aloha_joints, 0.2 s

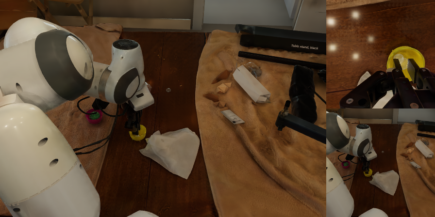R joints 26 35 -43 -120 36 141 80, 549 -176 46, 0 -1 -100, 86 -51 0, 19. Camera -206 -37 892, 68 -21 -70, -31 -95 -2
[0.449, 0.608, -0.756, -2.090, 0.634, 2.454, 1.392, 0.22]

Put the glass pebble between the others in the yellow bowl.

[0.417, 0.625, -0.732, -2.071, 0.651, 2.458, 1.358, 0.38]
